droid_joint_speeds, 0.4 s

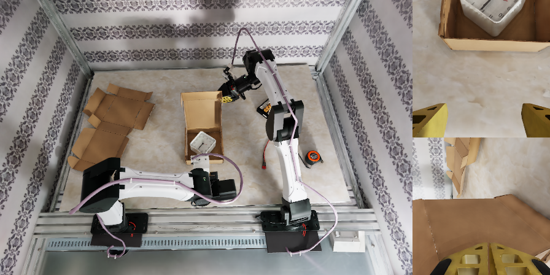R joints 11 146 146 -92 -59 -4, 433 -63 168, -20 83 -52, 13 -50 -85, 0. L joints -80 100 68 -56 -37 -85, 140 9 95, 60 5 -79, 7 -100 -2, 59. Camera -169 -28 936, 49 2 -87, -1 -100 -2

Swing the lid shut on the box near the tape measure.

[0.09, -0.56, -1.01, 0.41, 0.11, 0.34, 1.00, 0.00, 0.00, 0.00, 0.00, 0.00, 0.00, 0.36]
